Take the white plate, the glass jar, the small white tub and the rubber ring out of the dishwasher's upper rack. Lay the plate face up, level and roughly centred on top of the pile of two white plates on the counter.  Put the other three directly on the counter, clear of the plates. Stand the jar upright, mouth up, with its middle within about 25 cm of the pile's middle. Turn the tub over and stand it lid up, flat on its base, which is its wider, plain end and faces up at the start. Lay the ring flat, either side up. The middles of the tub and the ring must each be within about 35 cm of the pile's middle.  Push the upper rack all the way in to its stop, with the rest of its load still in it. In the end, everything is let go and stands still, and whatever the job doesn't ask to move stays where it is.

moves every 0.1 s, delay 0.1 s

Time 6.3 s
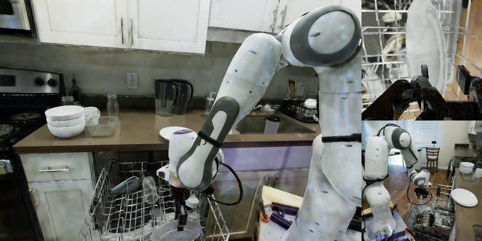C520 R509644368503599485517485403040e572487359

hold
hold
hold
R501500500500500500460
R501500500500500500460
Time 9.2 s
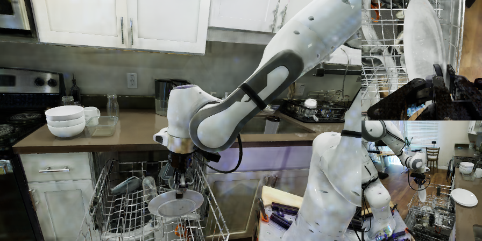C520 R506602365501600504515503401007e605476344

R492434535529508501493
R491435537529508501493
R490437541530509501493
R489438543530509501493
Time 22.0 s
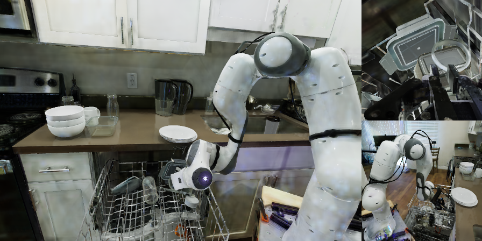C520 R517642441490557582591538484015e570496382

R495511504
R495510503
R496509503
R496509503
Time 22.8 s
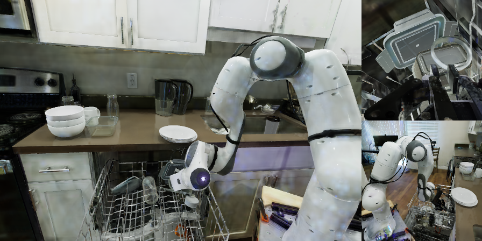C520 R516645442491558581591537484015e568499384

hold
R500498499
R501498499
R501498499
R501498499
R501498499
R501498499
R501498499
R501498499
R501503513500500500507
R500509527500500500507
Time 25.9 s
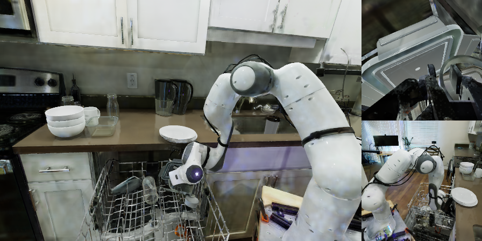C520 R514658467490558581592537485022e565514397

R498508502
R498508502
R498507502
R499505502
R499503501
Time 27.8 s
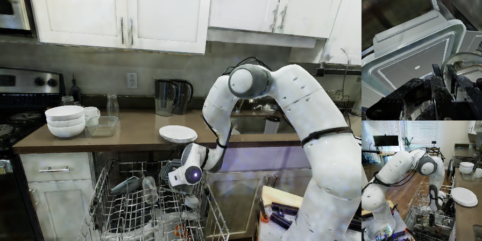C520 R513660467490558581592537484006e564516398

R501498499500500500494
R501498499500500500494
R501498499500500500494
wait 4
R497490494
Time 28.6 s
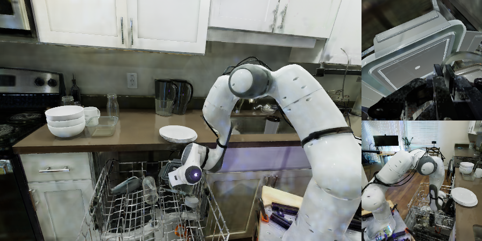C520 R513660467490558581592537484006e564515398

R494482489
R491476476500499499494
R491473466501498498494
R493476464501498497494
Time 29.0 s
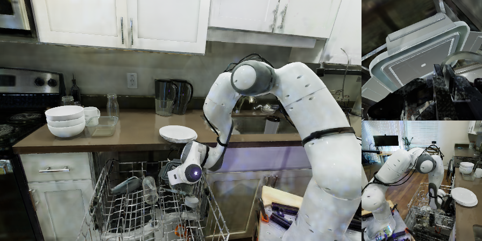C520 R510655463488559580592537486006e565511395

R494477460502498496494
R496476459503499496494
R497477462504499496494
R497475462505499496494
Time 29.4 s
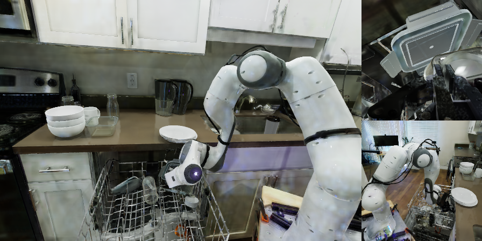C520 R507650450486560579594534490006e565505389

R497474461506499496494
R497475464505499496494
R494470459506498495494
R491464455506497495494
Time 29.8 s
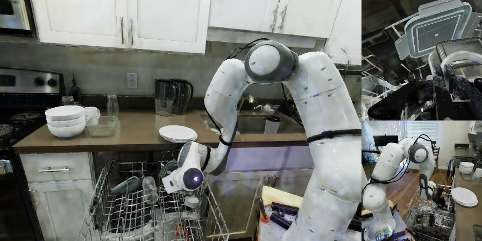C520 R504644438485559580595531495006e565500381

R483453456507495494494
R477445459507494493494
R471436473508494492494
R467431484508494492494
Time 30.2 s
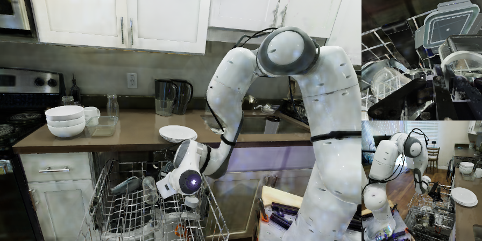C520 R497631425482557581597525504006e569493372

R464430495507494492494
R461431501507494492494
R457433503505493492494
R454435502504493492494
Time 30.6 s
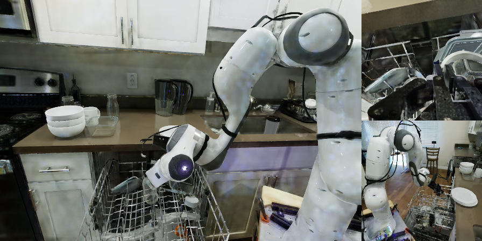C520 R486610424480552583598516514006e575487365

R452438504503493493494
R450439506503493493494
R451447519502494493494
R451454531501494494494
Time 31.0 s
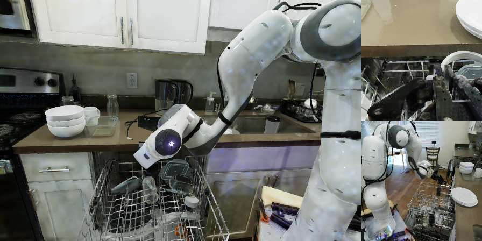C520 R473590427476548584597507524006e579484362

R459471541500497495494
R468486548498499497494
R472500549497500498494
R477509537497501498494
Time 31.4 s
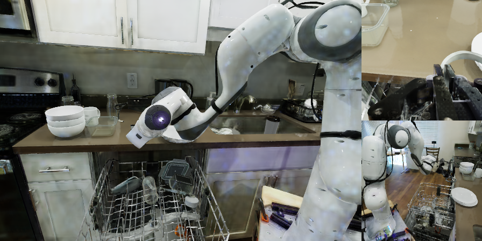C520 R465579438474547584596503528006e579484364

R477513538497501499494
R476514540
R475513546
R478512539
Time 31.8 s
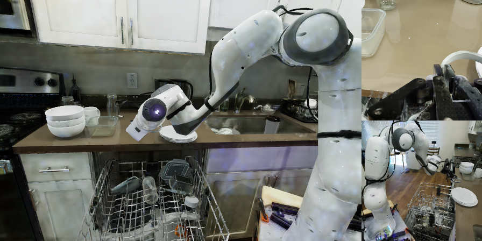C520 R462579449475548584596502528006e576487369

R478512542
R477512544
R476512549
R478512541
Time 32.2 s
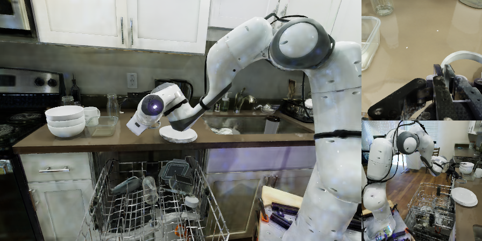C520 R460579460475549584596502527006e573491374

R477514542
R476516544
R475516549
R476525551
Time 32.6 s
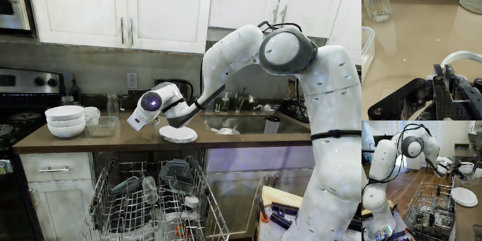C520 R457580472475549584596502527006e570496380

R477532549
R479533538
R480537529
R481536521
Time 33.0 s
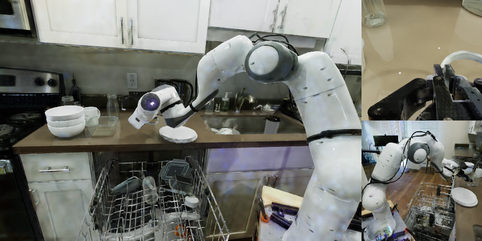C520 R455586483475550583596502527006e566502386

R483534517
R485528513
R487525512
R488523511
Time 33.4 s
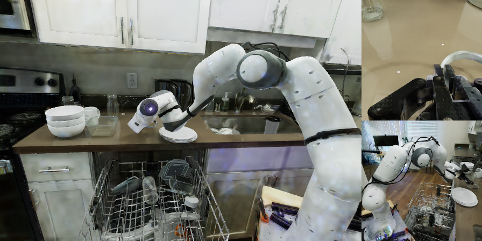C520 R453592485475550583596501528006e563507389

R489522510
R489522509
R490522508
R490522508
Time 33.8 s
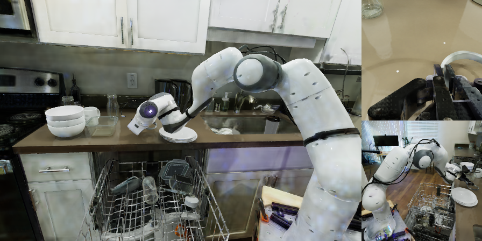C520 R452594487475550583596501528006e562509390

R490522508
R490520507
R491517506
R491515505
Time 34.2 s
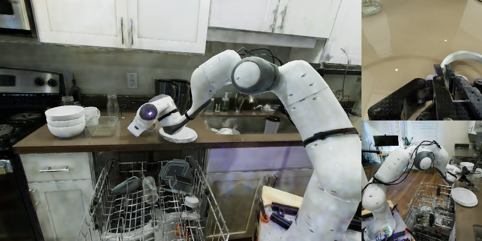C520 R452597488475550583596501528006e561511391

R491513504
R492513504
R492513504
R493512503
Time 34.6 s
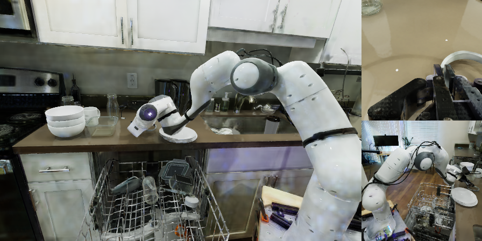C520 R451598488475550583596502528006e560512392

R494509502
R496504501
R498500501
hold
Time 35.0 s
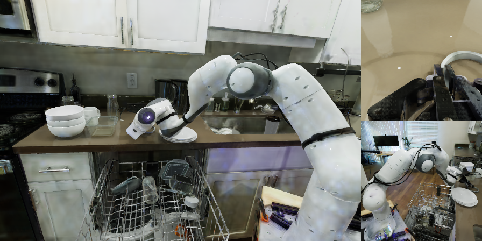C520 R449600489475550583596503527006e559515392

R502498500
R502499500
R502499499
R502499499
R502499499
R502499499
R502499499
R502499499
R502499499500500499516
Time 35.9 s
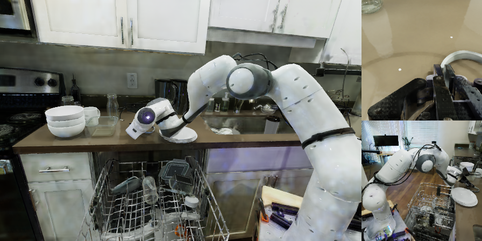C520 R449600489475549583596503527006e559515392

R502499499500500499516
R502499499500500499516
R502499499500500499507
R502499499
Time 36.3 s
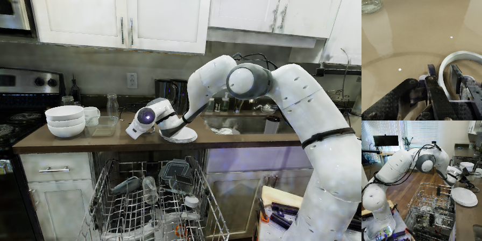C520 R449600489475549583596503527022e559515392

R502499499
R502499499
R502499499
R502500499
R502500499
R502501499
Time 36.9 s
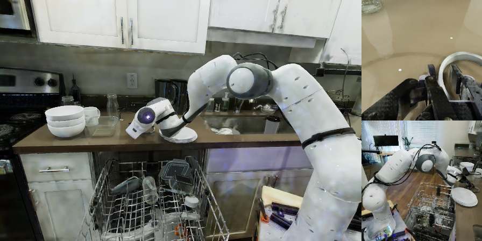C520 R449600489475549583596502528022e559515392

R502487496498505502500
R503473493496509503500
R509465479493516505500
R515462464492520506500
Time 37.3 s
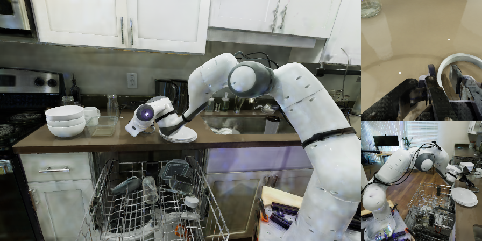C520 R450595488479552583598506521022e560512390

R520474453492519505500
R524486449493518504500
R527495450493517504500
R524500463495514504500
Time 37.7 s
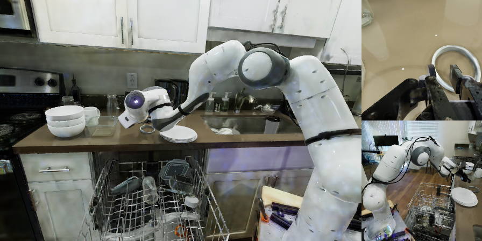C520 R454588474491557582599511503022e562504384

R524500465495514505500
R524499463495515505500
R524498458494516506500
R518496464495513505500
